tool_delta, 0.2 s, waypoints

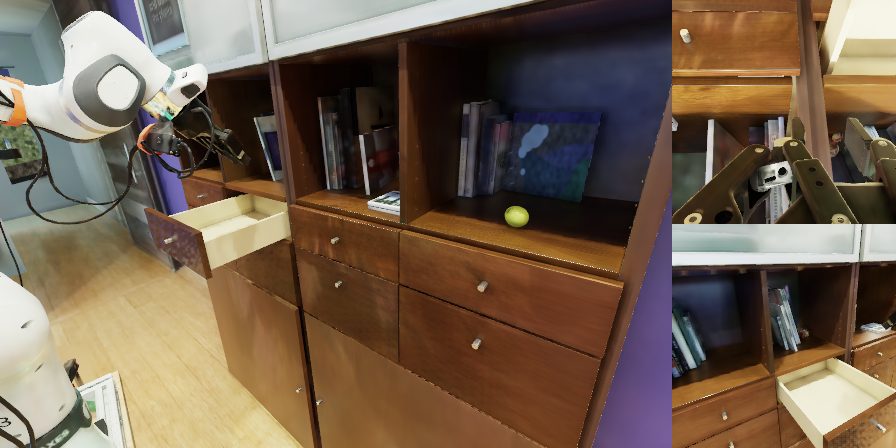R -230 118 754, 45 73 52, -75 -2 66, 36. Camera 252, -3 36 93, 100 7 0

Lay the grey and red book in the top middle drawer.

R459456524502496497501
